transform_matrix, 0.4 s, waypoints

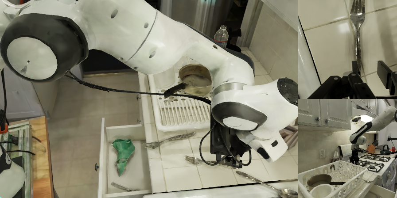R 666 -170 62, -6 25 -97, 47 86 19, 29. Camera 298 -494 706, 25 69 -68, 94 -34 0
matrix: -0.882 0.467 -0.060 0.666 0.440 0.862 0.250 -0.170 0.168 0.194 -0.966 0.062; gripper: 0.029

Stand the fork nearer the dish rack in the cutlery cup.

matrix: -0.860 0.476 -0.185 0.659 0.435 0.872 0.226 -0.166 0.269 0.113 -0.956 0.019
